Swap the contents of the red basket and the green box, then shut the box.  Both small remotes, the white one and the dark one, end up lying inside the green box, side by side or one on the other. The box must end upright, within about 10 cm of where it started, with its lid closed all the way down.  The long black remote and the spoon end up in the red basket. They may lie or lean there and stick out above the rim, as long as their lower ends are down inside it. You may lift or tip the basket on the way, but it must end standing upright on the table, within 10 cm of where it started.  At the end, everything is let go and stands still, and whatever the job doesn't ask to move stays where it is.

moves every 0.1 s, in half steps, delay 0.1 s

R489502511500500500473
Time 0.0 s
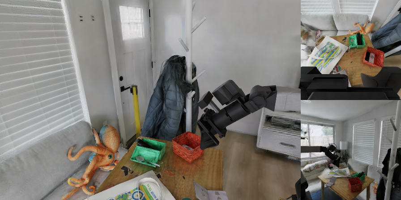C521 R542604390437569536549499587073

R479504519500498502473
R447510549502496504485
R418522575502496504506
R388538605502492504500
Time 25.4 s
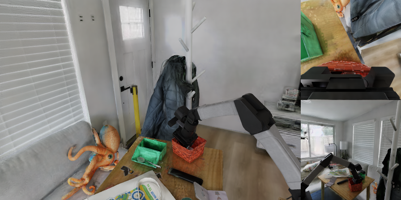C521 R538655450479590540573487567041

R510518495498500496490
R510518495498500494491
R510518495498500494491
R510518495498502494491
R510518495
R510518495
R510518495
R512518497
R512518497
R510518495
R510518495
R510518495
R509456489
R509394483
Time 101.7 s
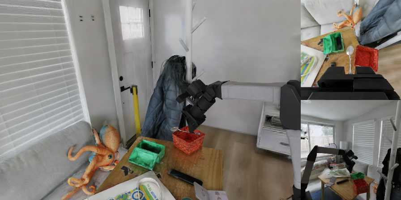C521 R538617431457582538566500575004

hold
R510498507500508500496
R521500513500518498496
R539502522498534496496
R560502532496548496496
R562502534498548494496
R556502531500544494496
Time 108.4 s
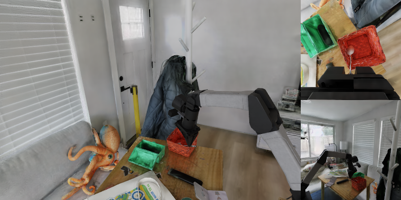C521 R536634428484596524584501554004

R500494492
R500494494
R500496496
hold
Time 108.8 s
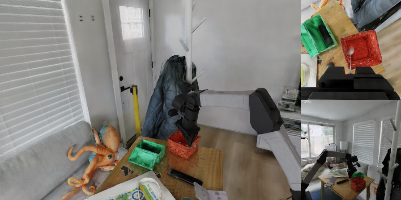C521 R536634428484595525584500554004

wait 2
R502508502498496498496
R504516506498494498496
R505516514496490496496
R505516522496486496496
R504514526494482496496
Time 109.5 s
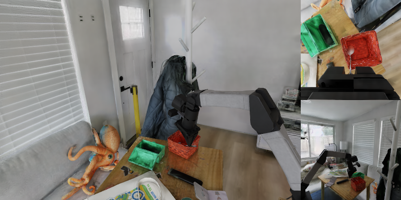C521 R536633428484595525583500556004

R504516532494480494496
R506526532490480493496
R510538527485478489496
R509542521481478487496
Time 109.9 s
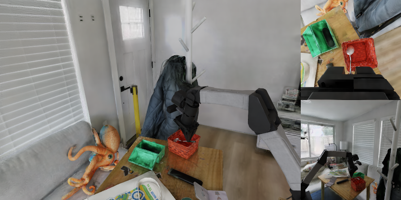C521 R535630433482595526579498562004

R507542518481478489496
R509538515481478489496
R511538513481478489496
R511538509483482491496
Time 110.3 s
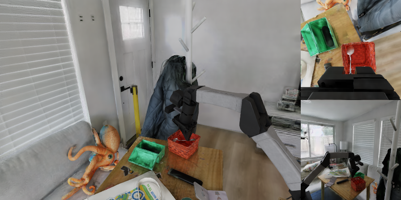C521 R535631435482596522574498568004

R512540501483488491496
R514540495486492493496
R508538500488494495496
R506538502488494497496
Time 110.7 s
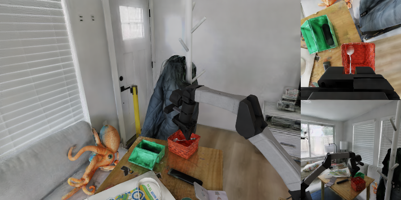C521 R536631436484597520571498571004

R506538502488494497496
R504536502490496497496
R504526502494498496496
R500510502
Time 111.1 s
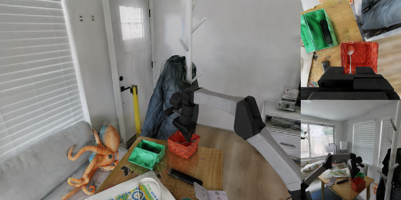C521 R537636436485598514569500572004

R496496502
R496492502
R496496502
hold
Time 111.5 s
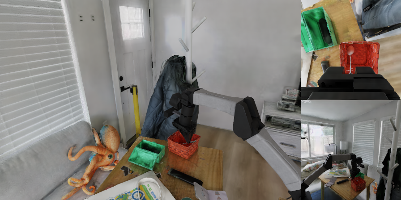C521 R537635436485598514569500573004

hold
R498500500500500500520
R498500500500500500520
R498500500500500500518
hold
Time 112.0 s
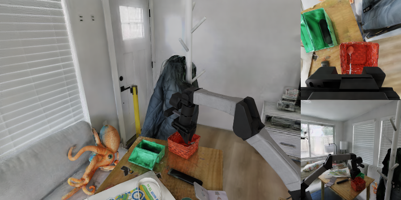C521 R536635436484598515569500573025

R502506498
R502504498
R502504498
R502504498
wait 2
R505446492509500509500
R511392487517498517500
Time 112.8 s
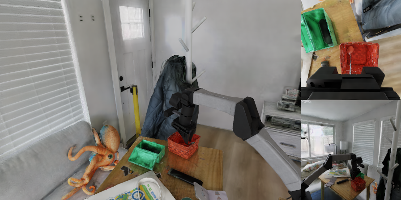C521 R536635436485598514569500573024

R505370476517494519536
R493350476519492521536
R474380435515488515524
R462426396508486507500
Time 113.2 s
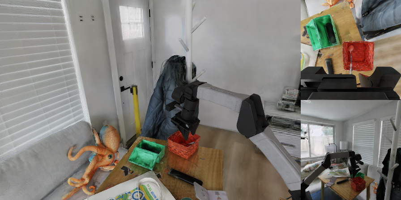C521 R537625435480596518568500573059

R451468353500482500500
R437482350500482500500
R439488388506490506500
R451488421508498507500
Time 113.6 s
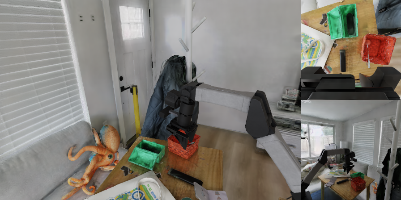C521 R530624410483598509557502582060

R468528464508504507500
R478566497510508507500
R483572517510510505500
R476554526510508507500
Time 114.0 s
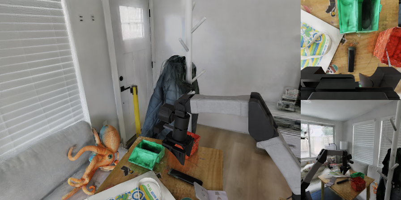C521 R528636399490599503554503584060

R468516532515506513500
R474510528513506511500
R483508521510506505500
R491508517508506504500
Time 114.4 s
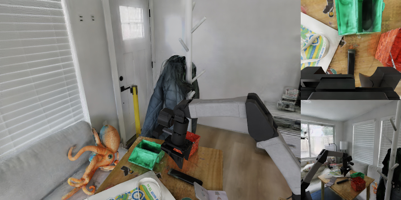C521 R524638401485599506555503584060

R493508514508506502500
R493506514508506504500
R495506512506504502500
R498504508
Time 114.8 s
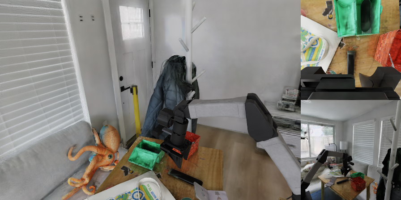C521 R524639403484598509556502583060

R500500504
hold
hold
hold
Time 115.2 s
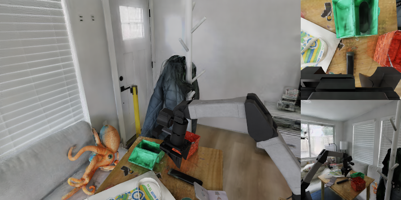C521 R523639403484598510556501583060

hold
R498522500
R494544504
R490562507500502500500
R485570509
R485562509
